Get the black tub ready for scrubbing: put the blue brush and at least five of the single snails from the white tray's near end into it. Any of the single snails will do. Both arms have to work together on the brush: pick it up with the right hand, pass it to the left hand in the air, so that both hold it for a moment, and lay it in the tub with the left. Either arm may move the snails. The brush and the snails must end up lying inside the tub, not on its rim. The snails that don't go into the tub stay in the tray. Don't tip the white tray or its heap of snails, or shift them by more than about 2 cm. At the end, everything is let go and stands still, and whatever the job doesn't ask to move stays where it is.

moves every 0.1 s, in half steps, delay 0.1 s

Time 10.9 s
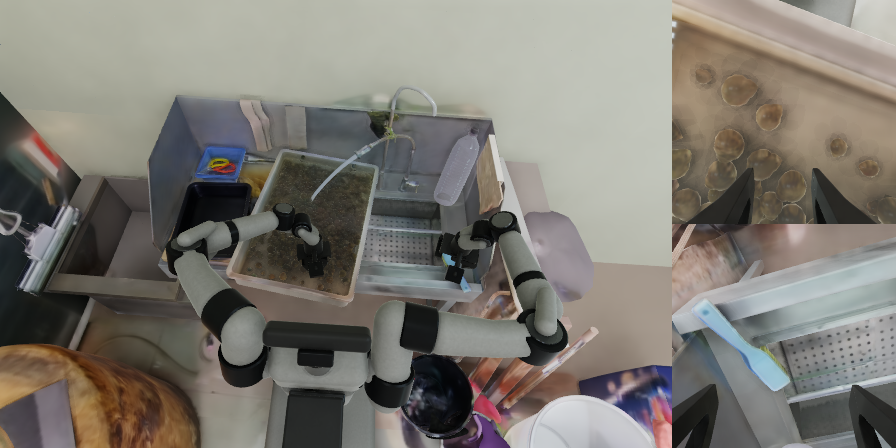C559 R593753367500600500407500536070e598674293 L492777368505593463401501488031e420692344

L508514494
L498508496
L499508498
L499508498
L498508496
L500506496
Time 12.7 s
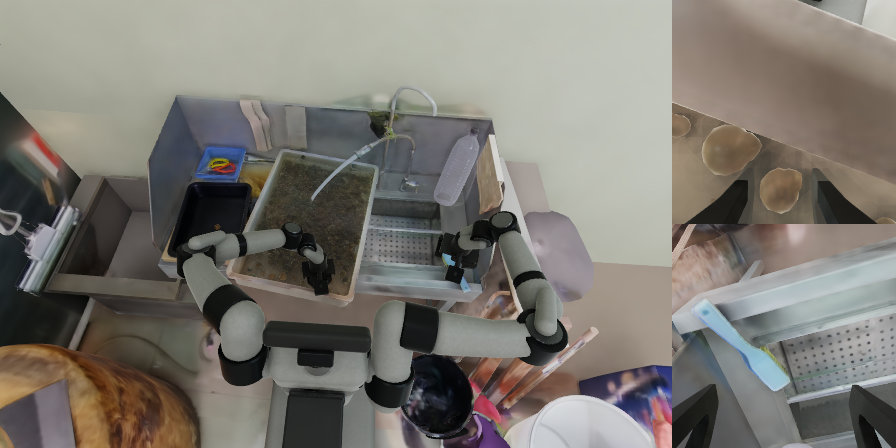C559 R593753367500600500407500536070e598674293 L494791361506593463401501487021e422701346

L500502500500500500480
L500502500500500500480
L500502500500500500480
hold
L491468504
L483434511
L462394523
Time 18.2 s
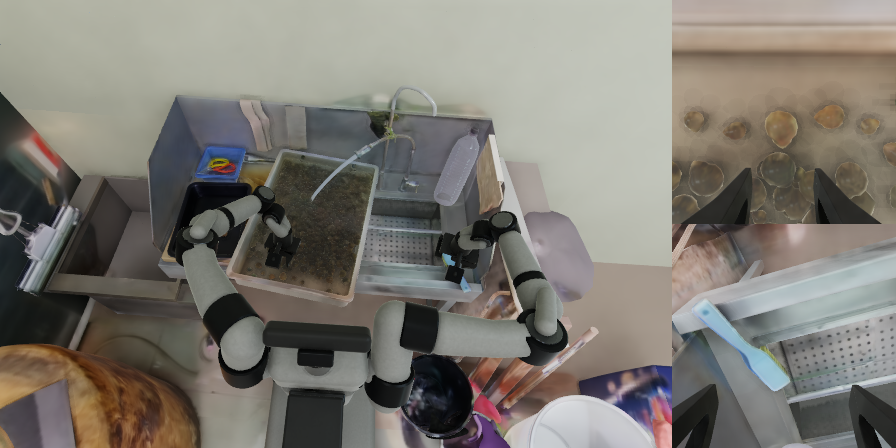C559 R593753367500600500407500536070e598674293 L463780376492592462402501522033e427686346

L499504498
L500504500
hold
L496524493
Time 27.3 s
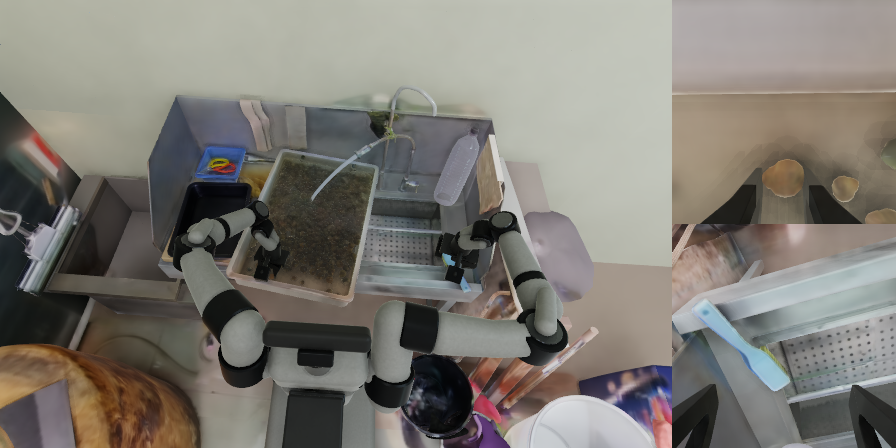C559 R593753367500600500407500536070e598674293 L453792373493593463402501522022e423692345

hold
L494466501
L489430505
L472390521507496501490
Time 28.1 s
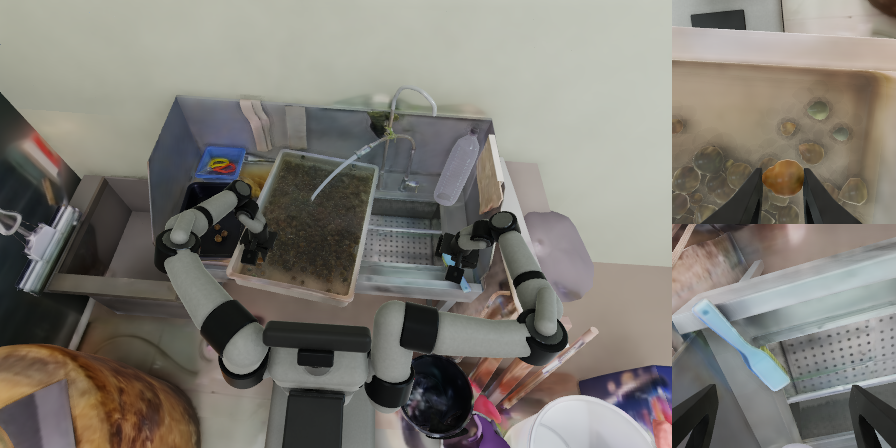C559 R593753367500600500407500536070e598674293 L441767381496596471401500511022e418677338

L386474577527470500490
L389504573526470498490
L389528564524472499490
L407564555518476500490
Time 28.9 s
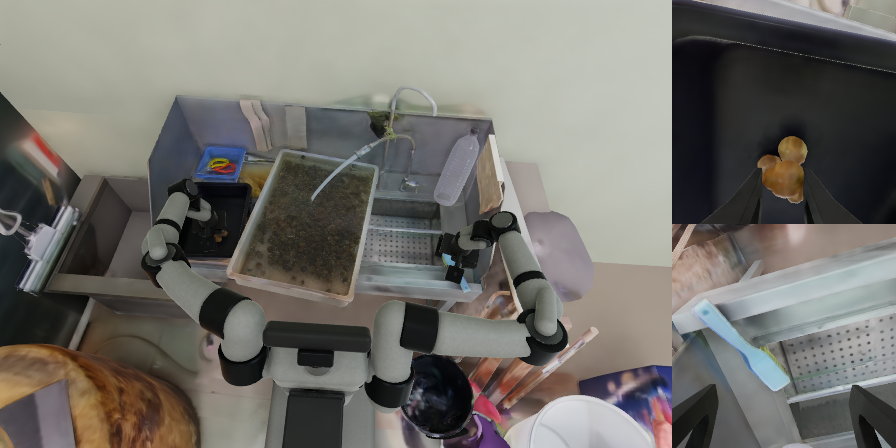C559 R593753367500600500407500536070e598674293 L404785404500600497401499483022e410694338

L508568503
L506530508502500499514
L508502516504500498514
L505494511502502499512
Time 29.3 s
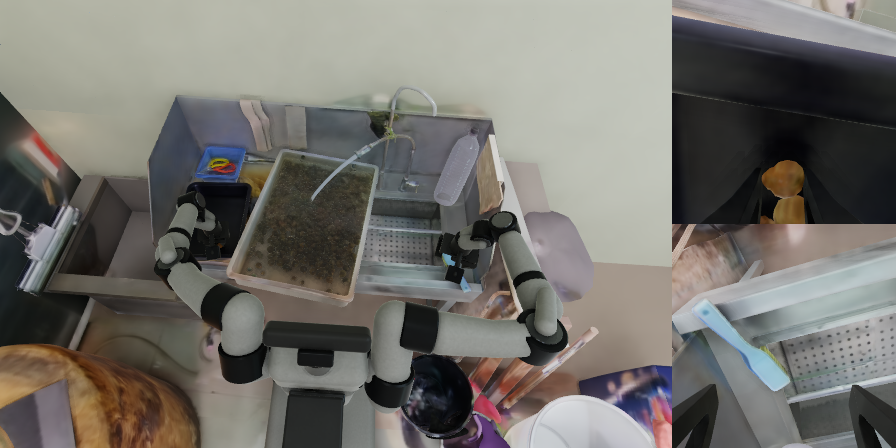C559 R593753367500600500407500536070e598674293 L404795404500600495401500483033e412703341

L505492511
L506492508
L508492507
L505494506
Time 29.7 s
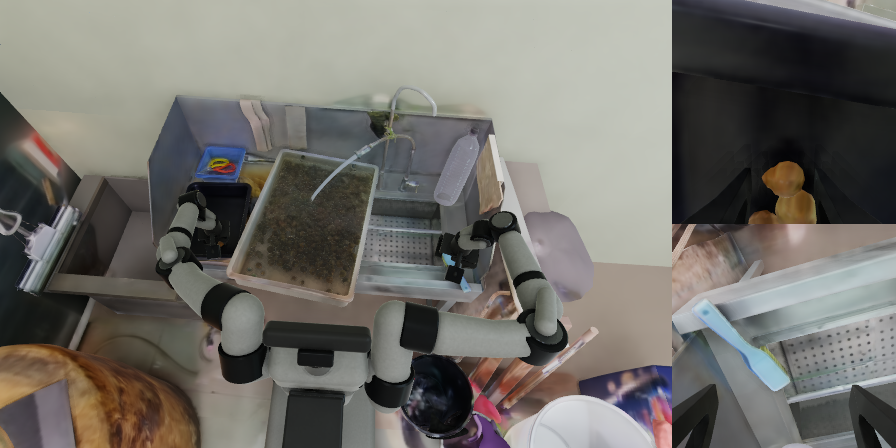C559 R593753367500600500407500536070e598674293 L404794404500600496401500483034e412703341

L502496504
L504496503
hold
hold
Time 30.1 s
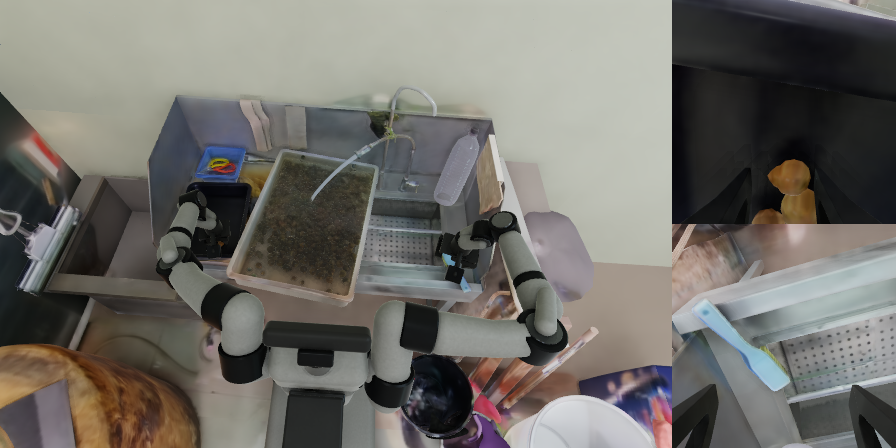C559 R593753367500600500407500536070e598674293 L405794404501600496401500484034e412703341

hold
L504462498
L507424496
L516378496494516505500
L518358491486530512500
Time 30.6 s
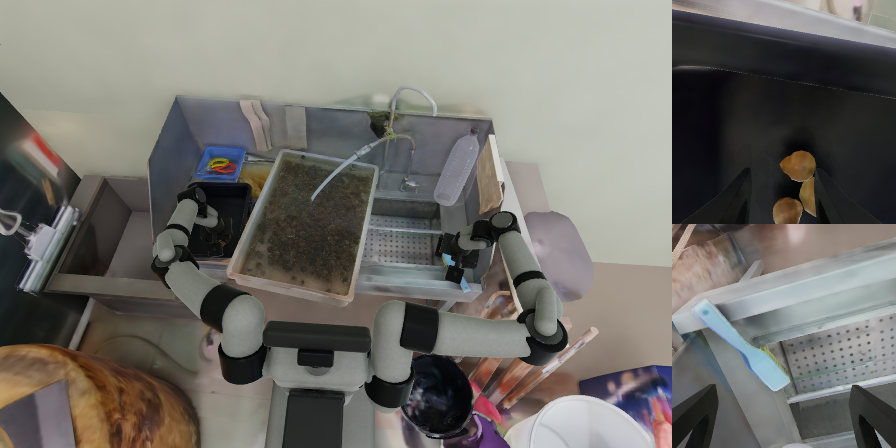C559 R593753367500600500407500536070e598674293 L408783402501600491401500487034e413696341

L561380479479544512500
L598414467474552511500
L626462457473556509500
L632494456474552511500
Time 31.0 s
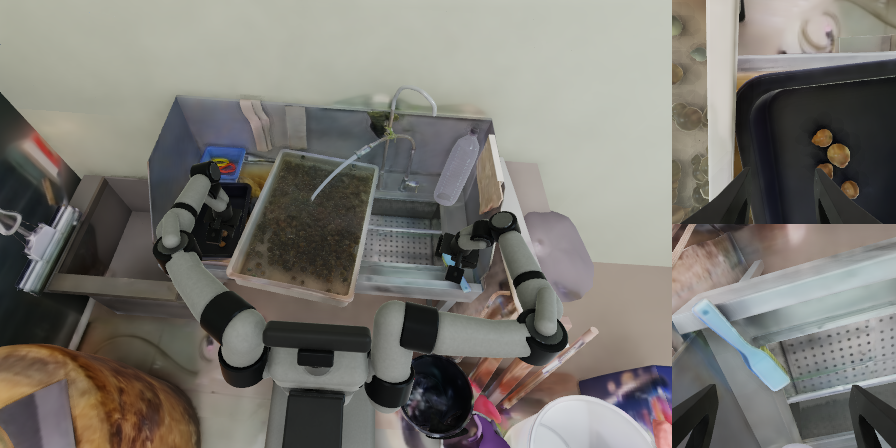C559 R593753367500600500407500536070e598674293 L426765393485595474404492526034e422684344

L615538461481538507500
L597572470488526504500
L555578484496512502500
L525572488
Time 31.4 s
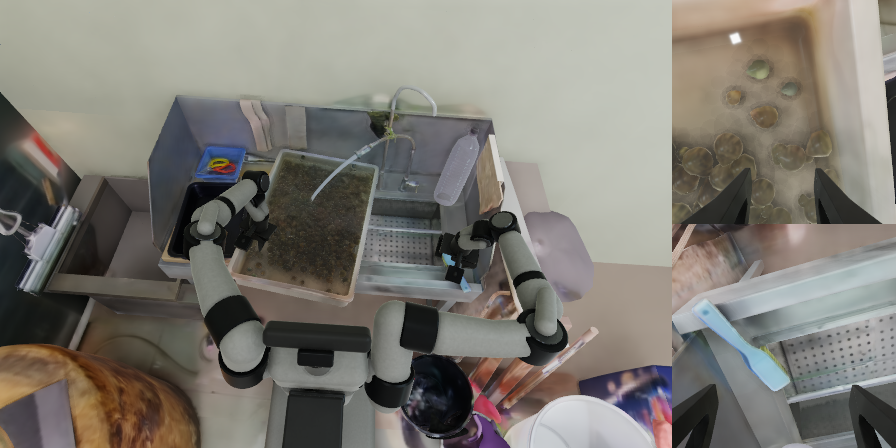C559 R593753367500600500407500536070e598674293 L443776388478592469410493543034e432684348

L503540496e514514506
L495516498e510500502
hold
L505494511
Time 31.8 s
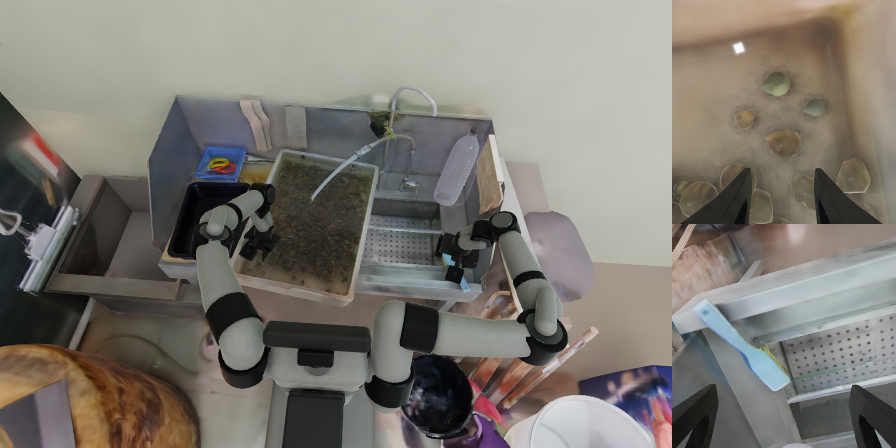C559 R593753367500600500407500536070e598674293 L443782385478592466409494541034e434688350

L502498508
L502498508
L502498504
L500498504
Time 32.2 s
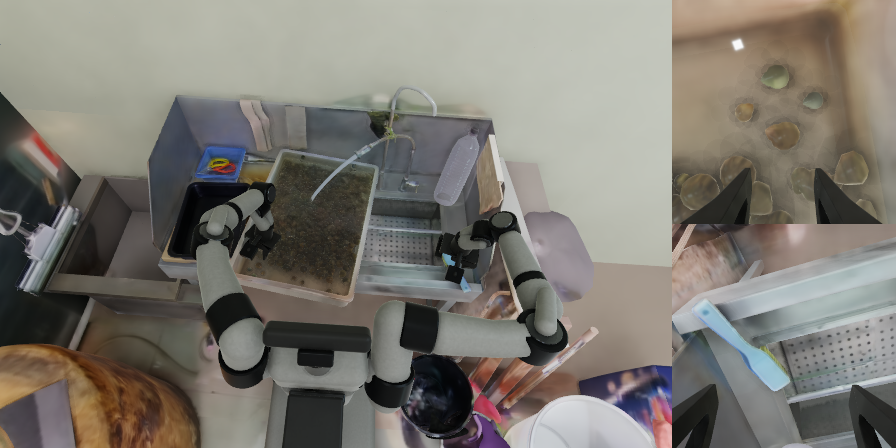C559 R593753367500600500407500536070e598674293 L443781386478592468409493542034e434687350

hold
hold
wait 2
L496522491
L490544485
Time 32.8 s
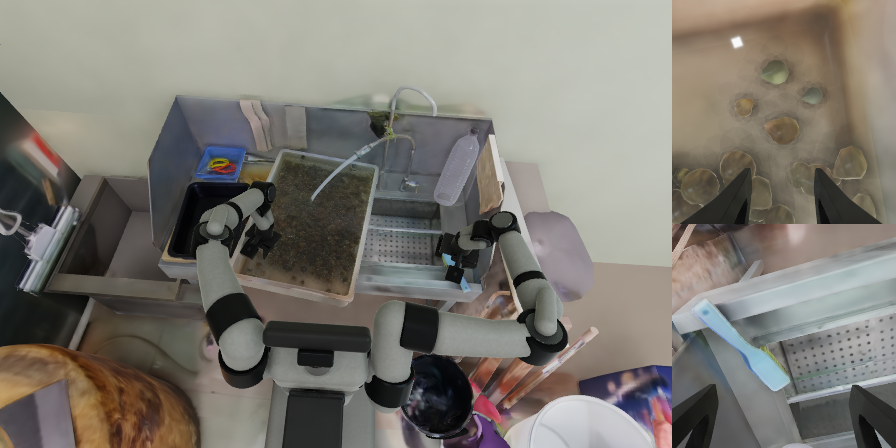C559 R593753367500600500407500536070e598674293 L443782387479593469409493541034e434688350

L486554480
L483556475
L484542481
L487532484
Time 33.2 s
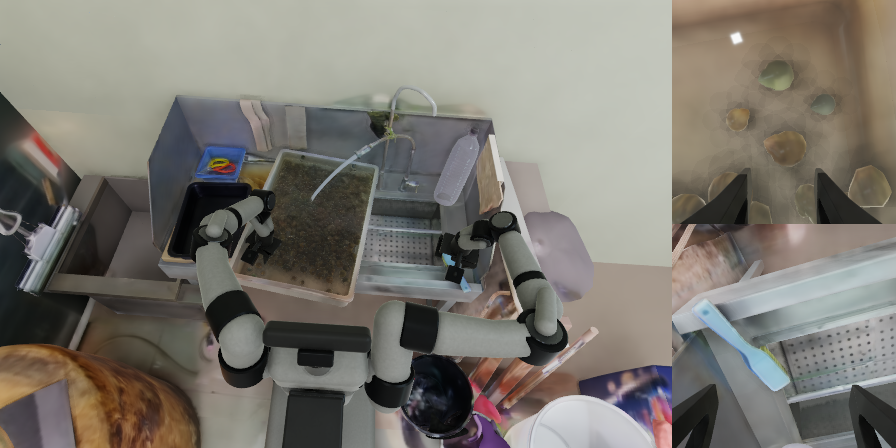C559 R593753367500600500407500536070e598674293 L442791385479593469409493541034e433691350

L490520489e507502501
L493516490e513500503
L496508496498502501466
L505502502500500500466
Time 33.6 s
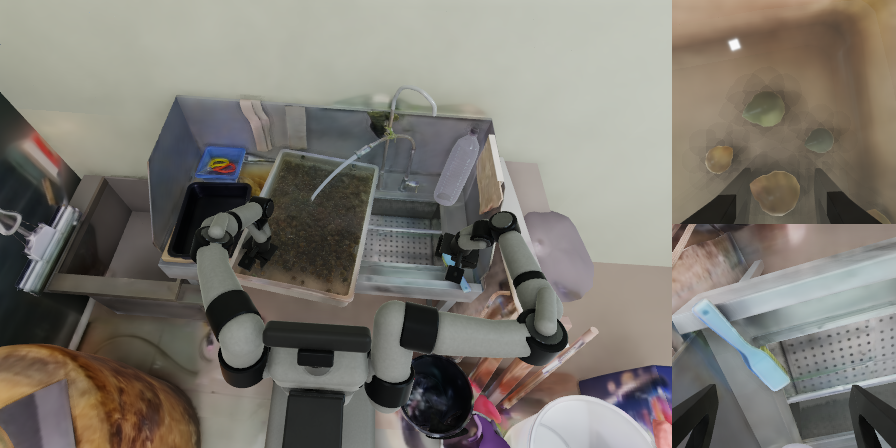C559 R593753367500600500407500536070e598674293 L440794382478592468409493542024e433692350

L502502499500500500476
L500502500500500500476
L499502498500500500476
hold
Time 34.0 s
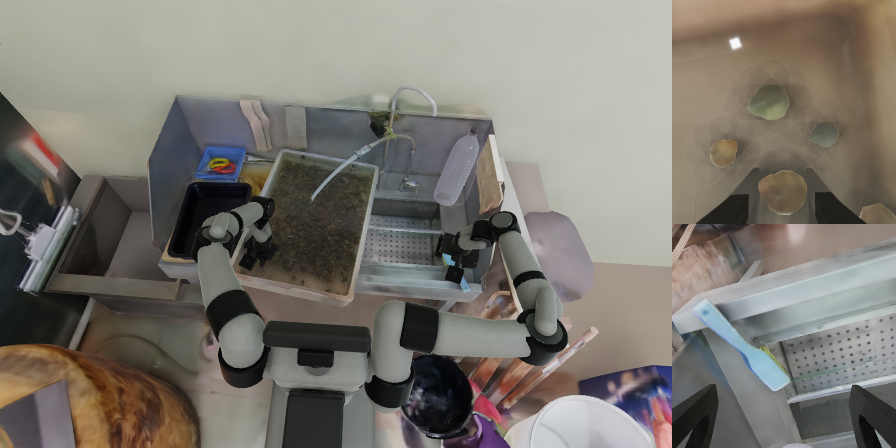C559 R593753367500600500407500536070e598674293 L440794383478592468409493541024e433691349

hold
L496468502
L493434504
L483390511506496499490
L469370513509490500490
L439376521518480496490
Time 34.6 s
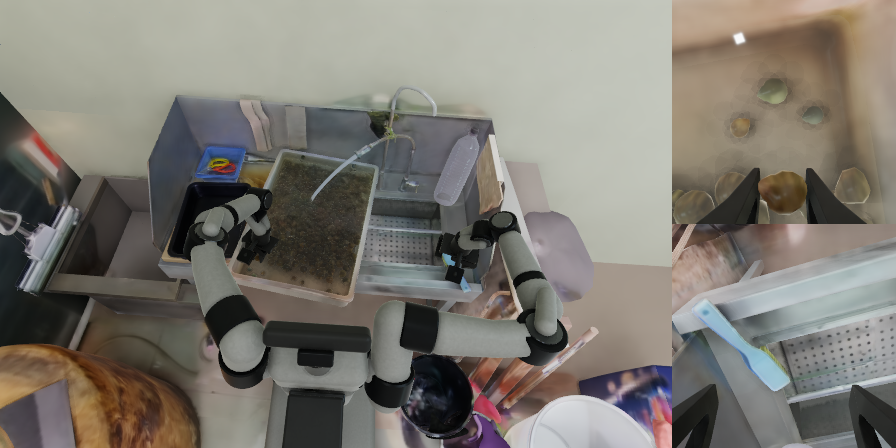C559 R593753367500600500407500536070e598674293 L438774385482594472408493537024e428680344

L421392530525472492490
L396430538528464488490
L388460549531464487490
L380506546530466489490
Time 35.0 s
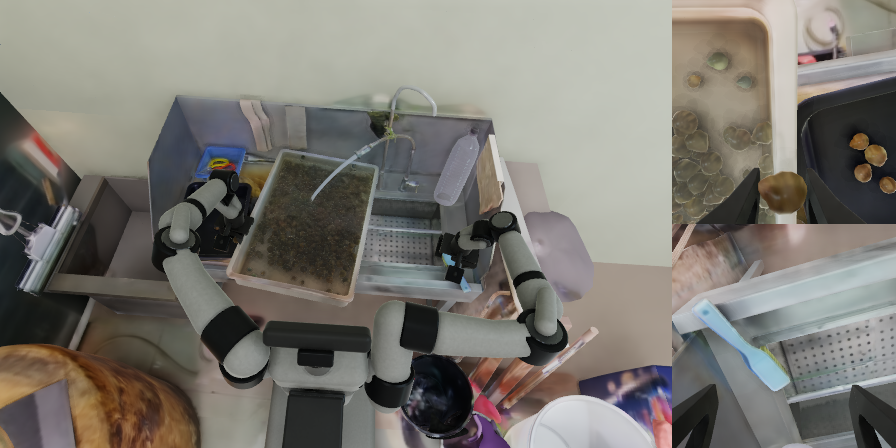C559 R593753367500600500407500536070e598674293 L418760395494599491401495515024e419673336

L379542536526464489490
L406586522520472490490
L429610515514480493490
L461620502504490496490
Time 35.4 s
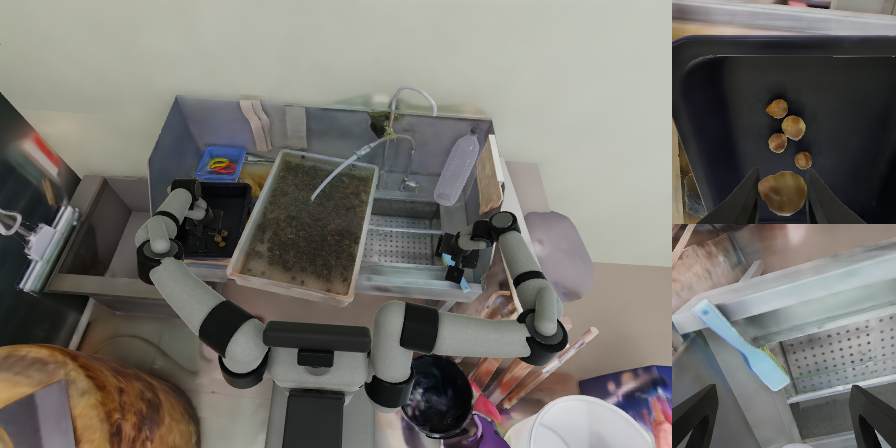C559 R593753367500600500407500536070e598674293 L399776401499600505400499496024e413681335

L481616498
L503588501
L507564501e498552514
L503534501499500498514e492532502
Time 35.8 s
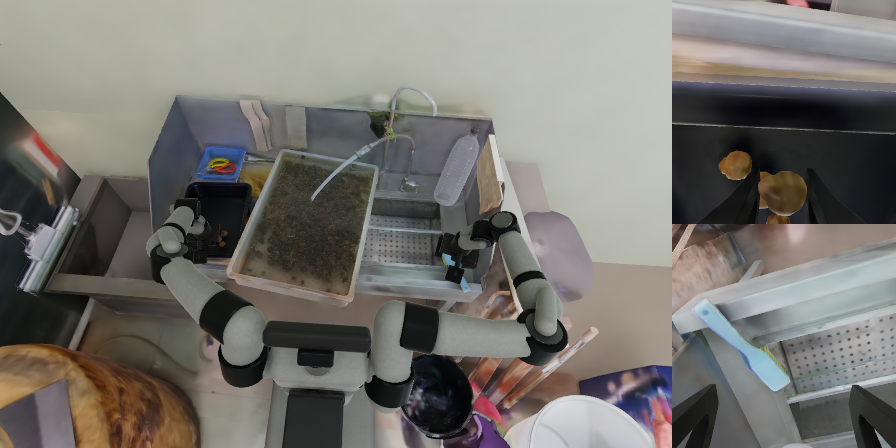C559 R593753367500600500407500536070e598674293 L399791403501600506400501496024e413691339

L500516496497498499509
L492508488496498502507
L493506490
L495504489
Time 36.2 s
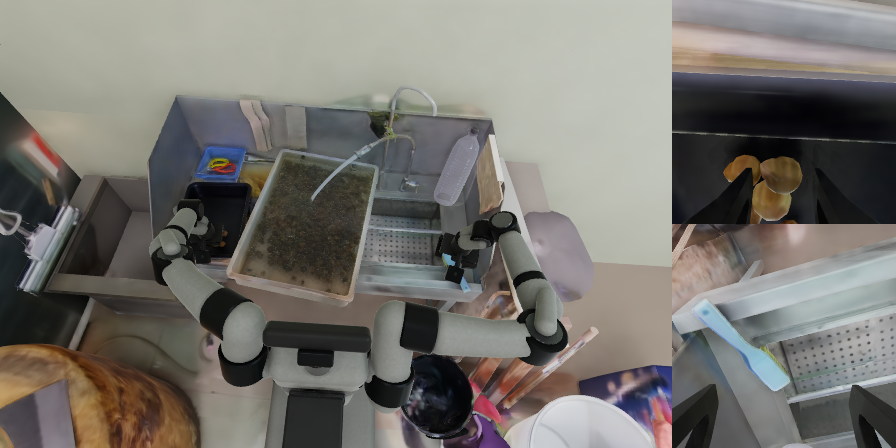C559 R593753367500600500407500536070e598674293 L399792403501600507400501496032e413694339

L496504491
L494504492
L498504492
hold
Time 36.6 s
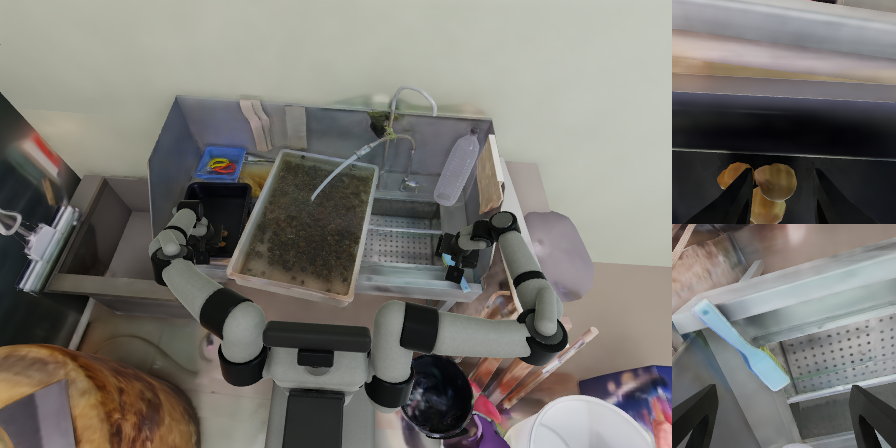C559 R593753367500600500407500536070e598674293 L398793402500600506400500496032e412694339

hold
hold
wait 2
R519530511502486499500 L500466500
R540562522503474496500 L500432500
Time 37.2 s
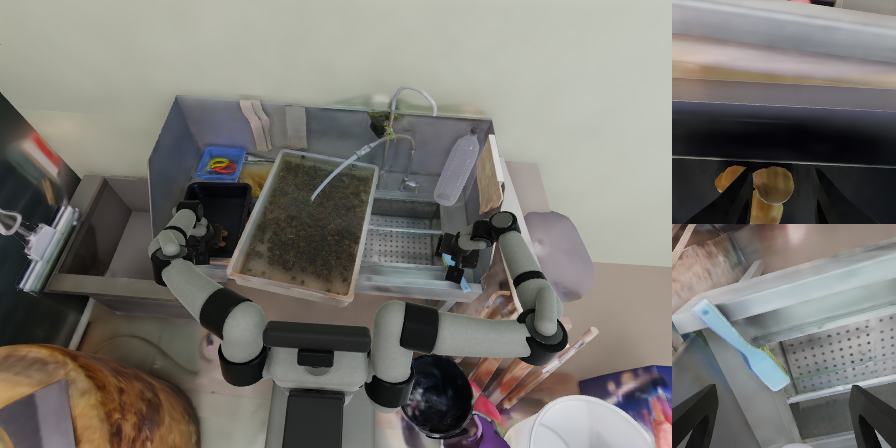C559 R595754369501600501405501532070e599677295 L399793400501600504400501496032e412691337

R557598530501456493486 L502390499
R561616532502438490486 L503364496
R556624532499442494490 L506366486503500501517
R555628526497446495500e498616537 L507378479503500501518
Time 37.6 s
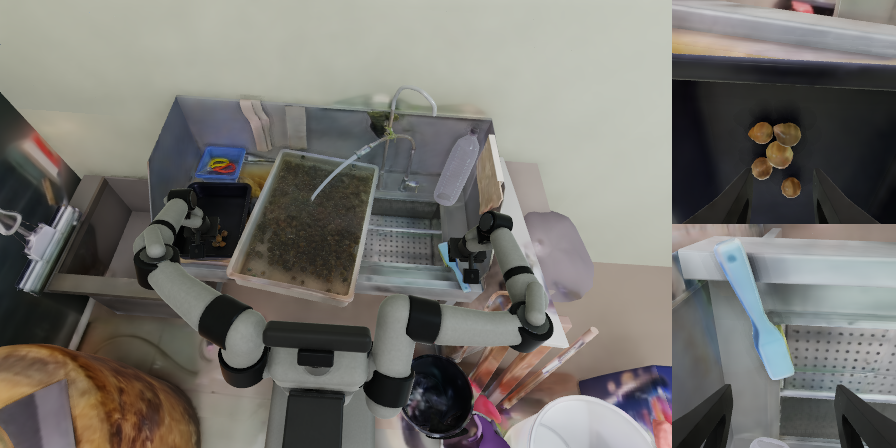C559 R610772377509599507400509498054e601691303 L401770398501600504400501496039e409680331

R541610524497466499500e487584538 L507410479503500501515e480454452
R536584522498484501500e481548543 L505434484503498501507e485470461
R513538513 L501468493
R499494521 L497492495
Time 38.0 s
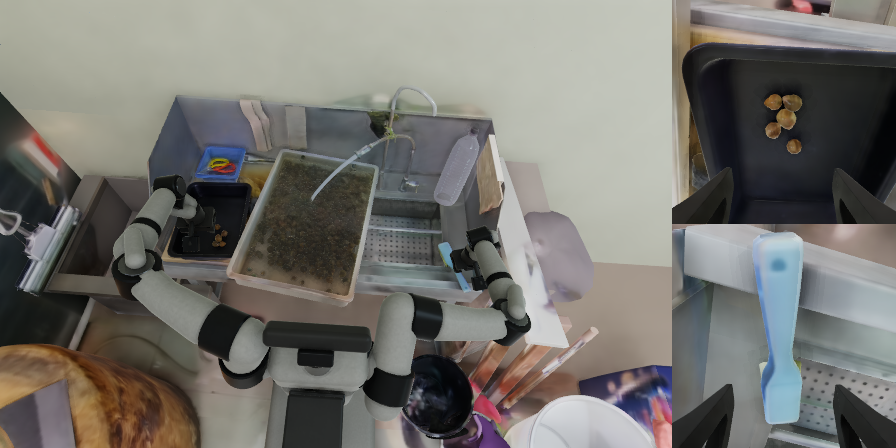C559 R616791380508600505402508484053e599703309 L402755395500600505400501495054e406672324

R500482518
R502490508
R502496504
R502496504
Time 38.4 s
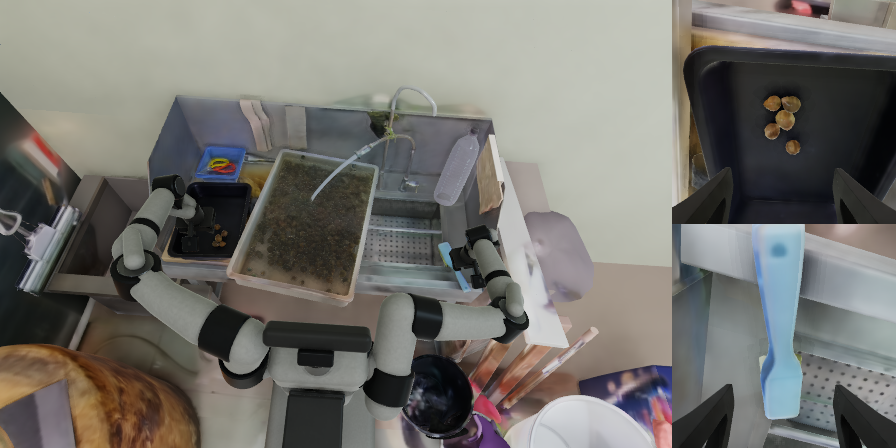C559 R616789381508600506402509483053e599703310 L402756395500600505400501495054e406671323

R502496504
R501496502
R499496503
hold
hold
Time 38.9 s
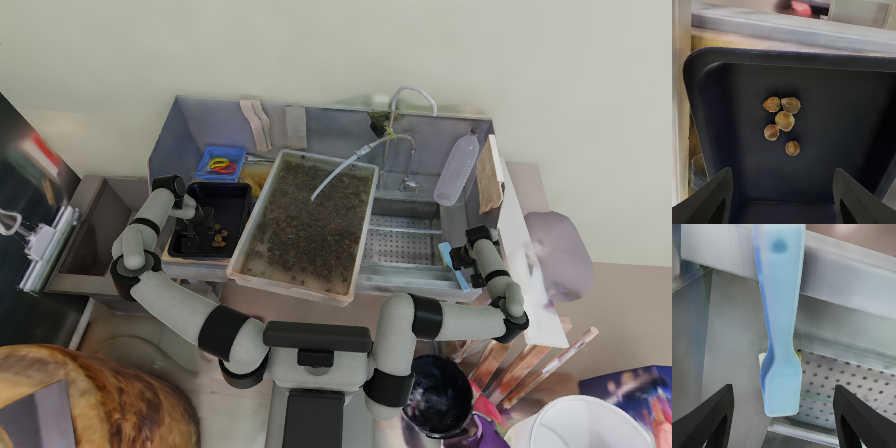C559 R615789381508599506402509483053e599704310 L402756395500600505400500495054e406671323

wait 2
R504532503500500500493
R508564507500500500493
R506582504498500501491
R496578500496500502495
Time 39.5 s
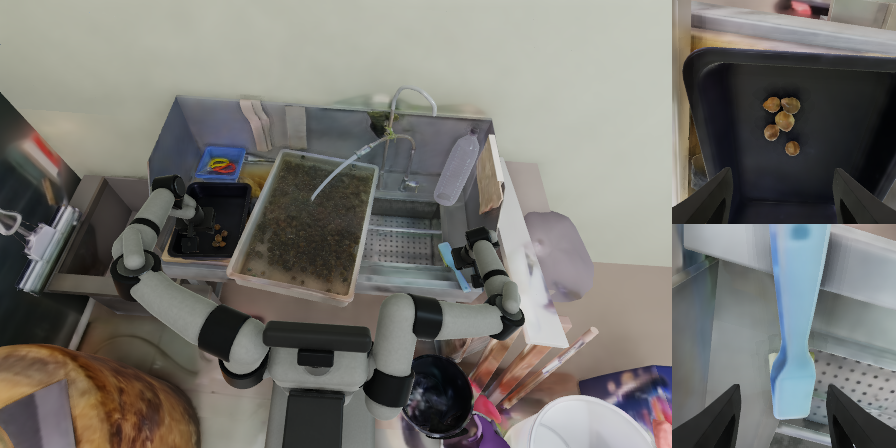C559 R618798382509599507402510484043e597706313 L402756395500600505400500495054e406671323

R497550513
R500534513
R500520504e476488532
R496518497e478484529
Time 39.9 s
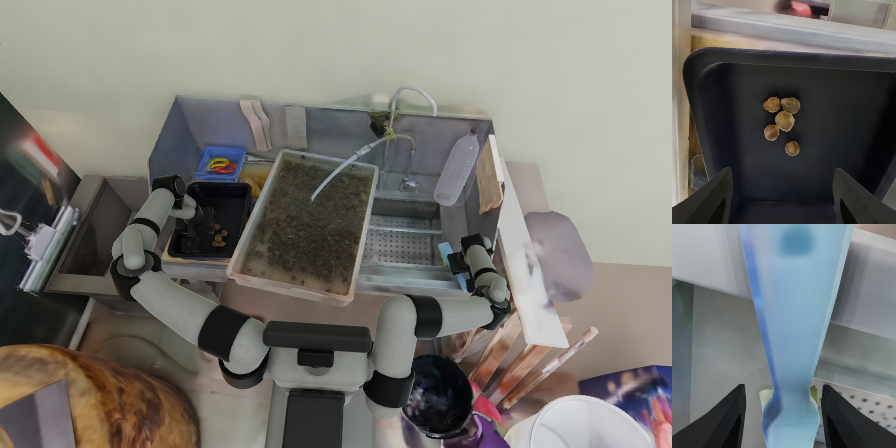C559 R618808382509599506402510484040e592708320 L402756395500600505400500495054e406671323

R499500507498500501460
R496494513501500502460
R497502499499500503475
R499506494499500503478
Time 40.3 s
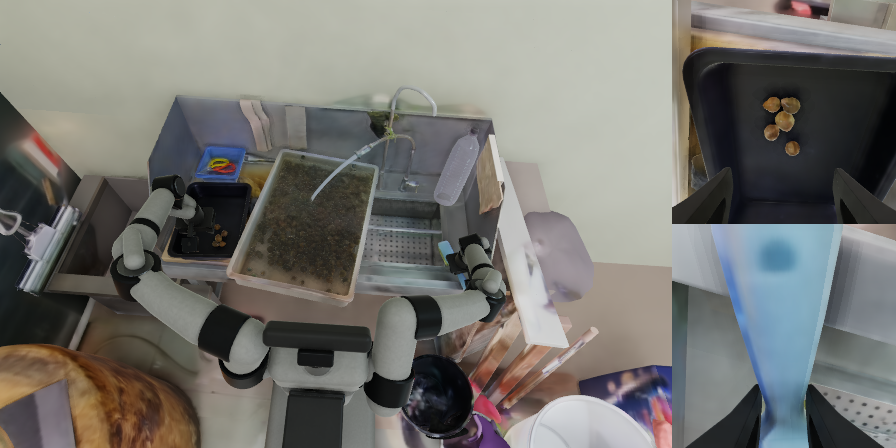C559 R617806385509599508402510483023e590706322 L402756395500600505400500495054e406671323

R499506494496500502478e494496505
R499506494496500502478e495496507
hold
hold
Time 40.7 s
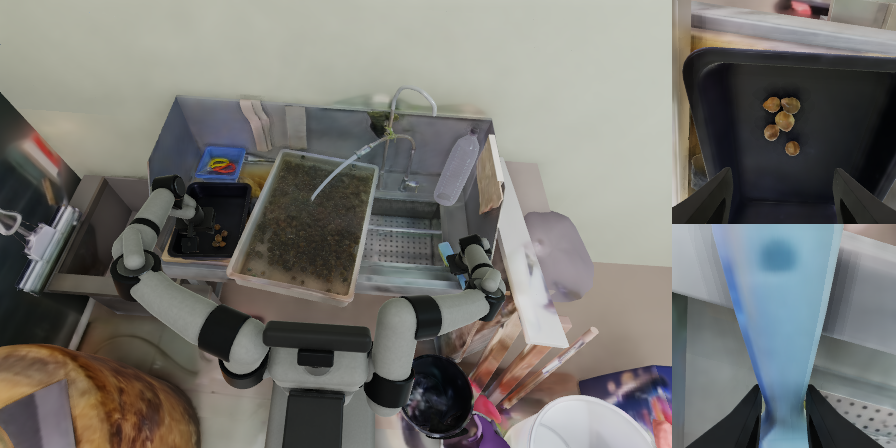C559 R618807384509599507402510484023e590705322 L402756395500600505400500495054e406671323

R495464498
R492426497
R487378504
R485356505504502494490
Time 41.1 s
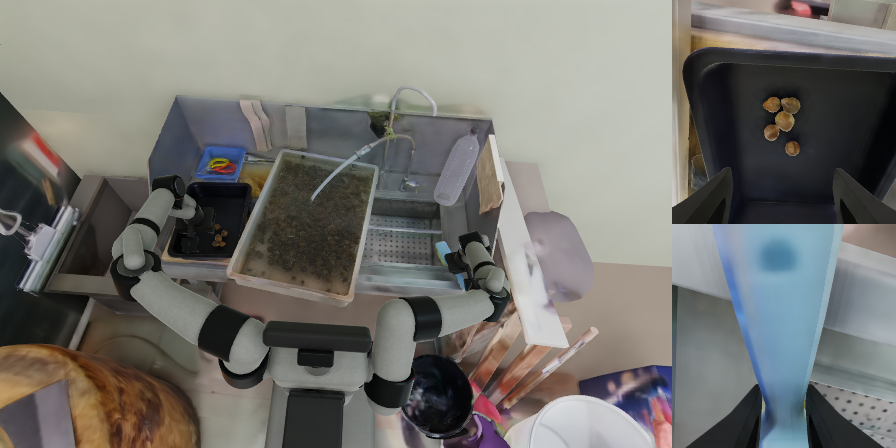C559 R612792383506600506402507483023e592695318 L402756395500600505400500495054e406671323

R462356505504506504490e503402465
R445368501502508517490e498420470
R424382504500514531490
R403392508501516542490
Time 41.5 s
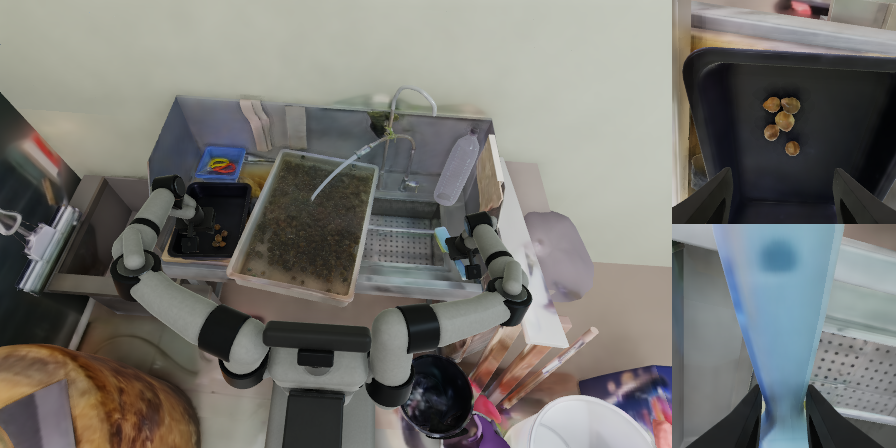C559 R601770383494600506401495489023e593683313 L402756395500600505400500495054e406671323

R389410506500518549490 L521486492500500491500
R380422506500522554490 L540470487499498480500
R379434509499524556490 L564450481499494462500
R378438507500524558490e511500481 L575436480500490451500
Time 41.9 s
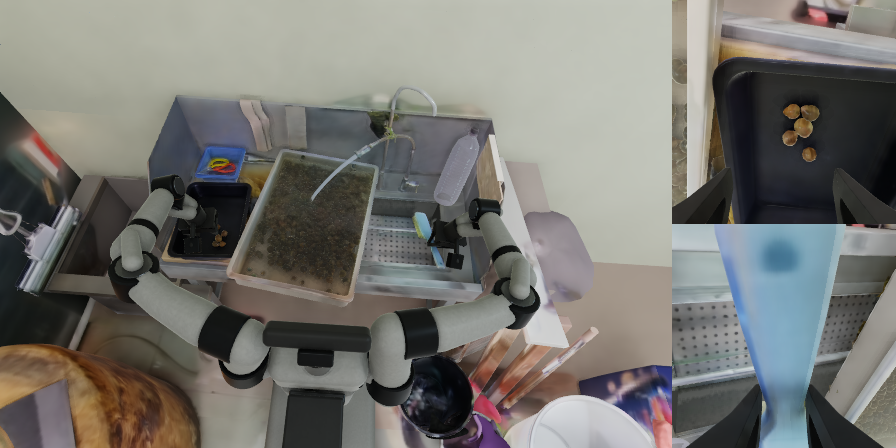C559 R575753385455589510411455504023e593678310 L410752392514599503401514493054e406670321

R379448504499524561490e513508478 L574438479498490447500
R381458503497524562490 L568440484498490447500
R380468506495524563490 L566442485499490445500
R372468508495524563490 L563446482499490445500
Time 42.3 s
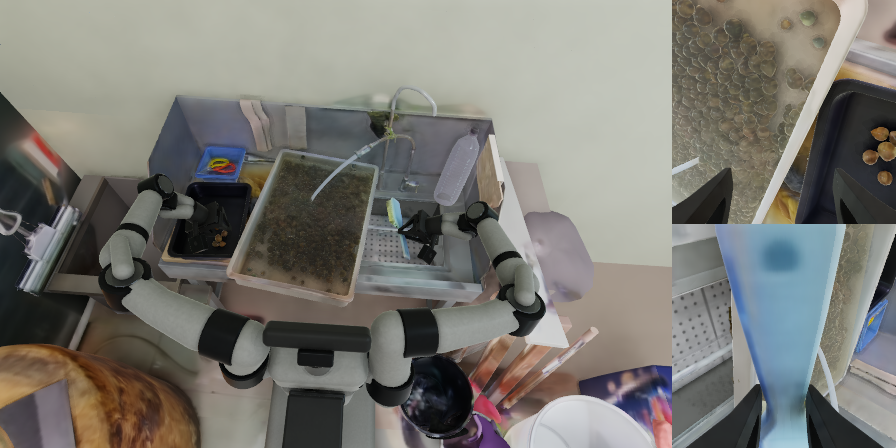C559 R548742387423561520441421517023e595679307 L424739388550586504415550486054e404669317

R368470512498524564490 L562452480497490445500
R368474512497524562490e510548506 L562456480496490446500
R365482516495522558490e510566520 L566456480496492444500e473522478
R362490515495520556490 L570458483496490444500e471528477
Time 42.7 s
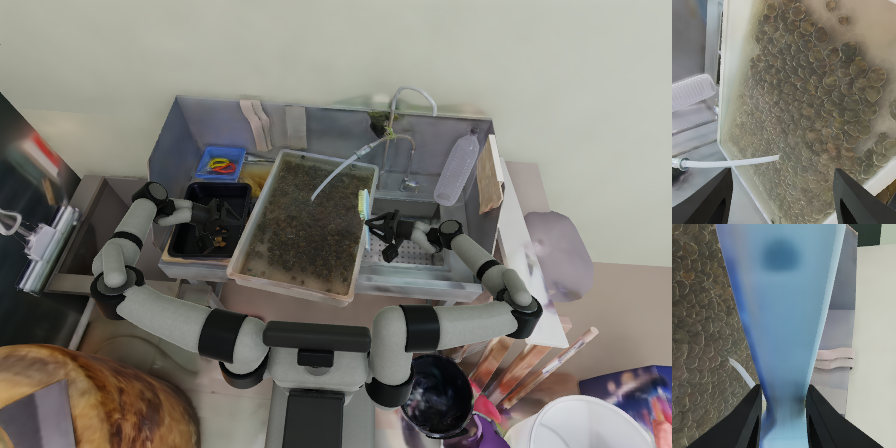C559 R517735392409519537490404525023e595689311 L440727384583556507446582481054e400671312

R360494520496516551490 L578476486494488447500
R353494519499512547490 L586488488493488450500
R357498518498508532490e469620554 L593494498496492460500
R361502513496502520490e458622546 L588504505500496473500e487534511
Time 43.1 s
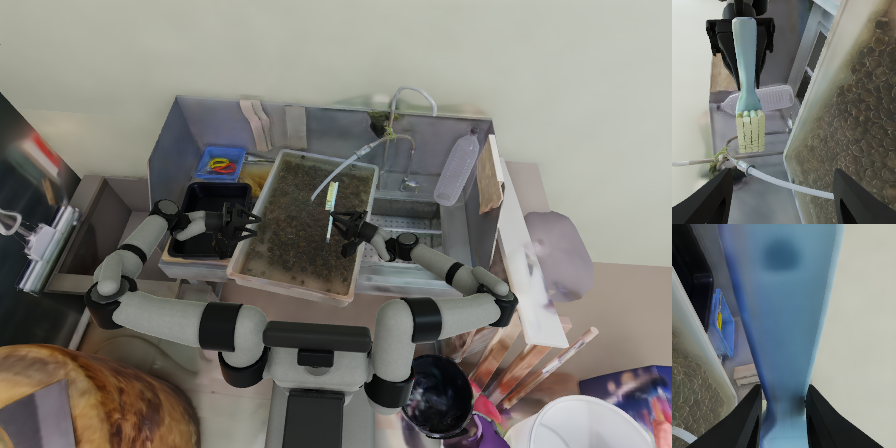C559 R493734397411496546517405524023e591703319 L455725382595530511473593475054e397675311

R394504512497500508490 L567508509500498487500e487532511
R421504508 L547516504
R460500504e480538510 L515516504
R487506502e495526498 L508502503
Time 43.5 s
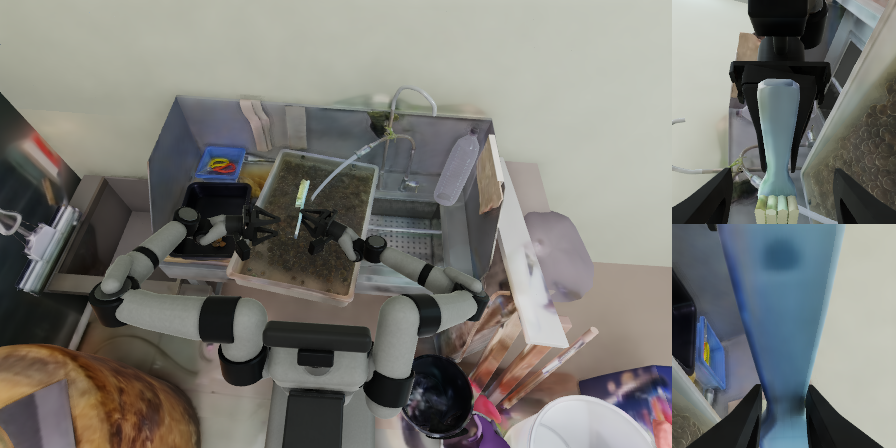C559 R476733399411492545521405525023e585717325 L465726383596525512479594475054e396678313

R499510498 L504502500
R497506495 L505502502
R496504496 L504502503
R496504497 L504502503
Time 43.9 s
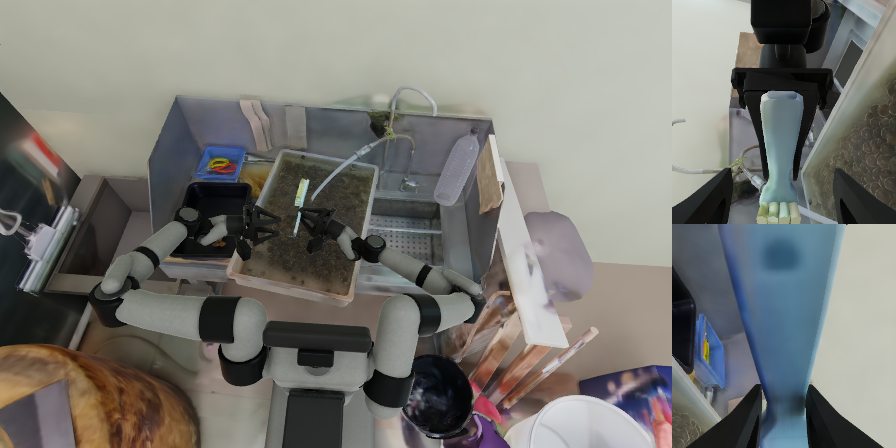C559 R477733399412492546522406525023e585720324 L465726383596525512479594475054e396678313

hold
hold
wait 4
L522506504500500500496
L545512509
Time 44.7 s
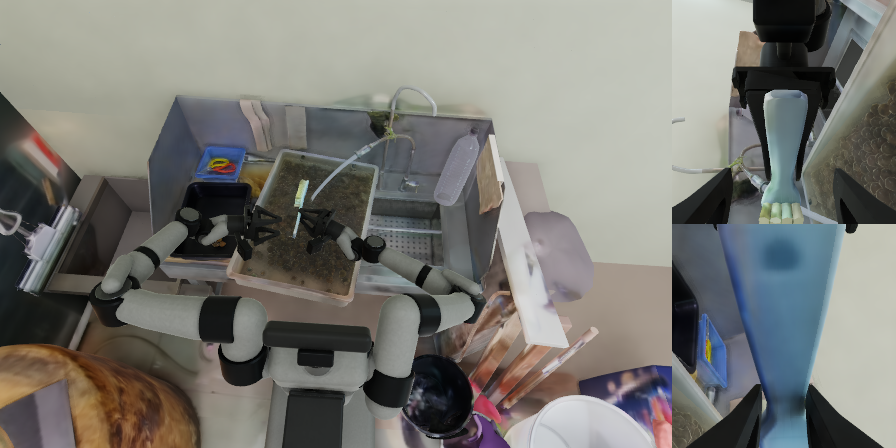C559 R477734399411492546521406525023e585720324 L468727384596525513479594475052e397680314

L557512507501504497493
L553510507501504497495
L538510505e495528512
L529506504e492528506
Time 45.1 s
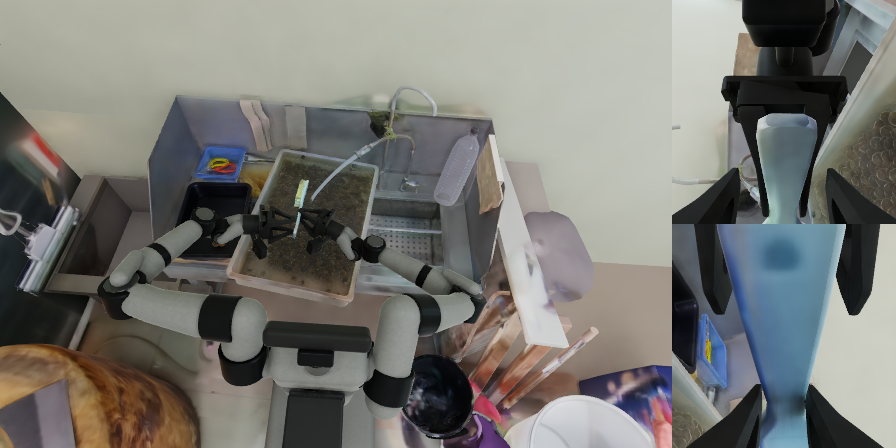C559 R477734399411492546521406525023e585720324 L478729385597524510479595475046e397682318

L513506504
L498508505
L497502504501498502460
L497500504501498502460
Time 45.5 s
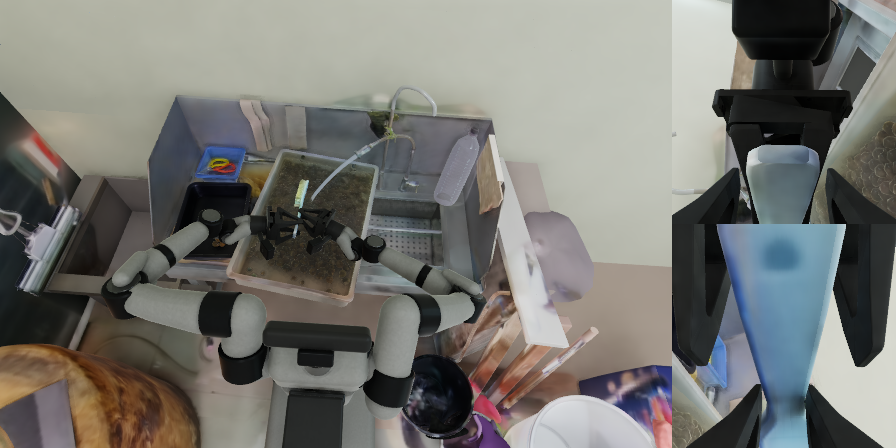C559 R477734399411492546521406525023e585720324 L480730385597524511480595475031e397686319

L497498504501498502469
L497496504501500502474e496506496
L497496504502500499474e494506496
L497498499502500499474
